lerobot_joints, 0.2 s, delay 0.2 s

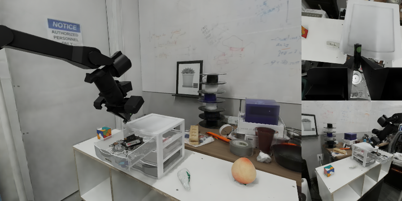R joints -6 120 107 -46 -7 -12, 529 -34 217, 52 7 -85, 14 -99 1, 12. Camera 149 -480 390, 75 64 -19, 64 -77 -4
{"j1.pos": -6.0, "j2.pos": 120.5, "j3.pos": 107.2, "j4.pos": -45.5, "j5.pos": -7.1, "j6.pos": -12.4, "grip.pos": 14}

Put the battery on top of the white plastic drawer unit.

{"j1.pos": -5.7, "j2.pos": 120.1, "j3.pos": 107.2, "j4.pos": -44.5, "j5.pos": -6.2, "j6.pos": -10.3, "grip.pos": 9}
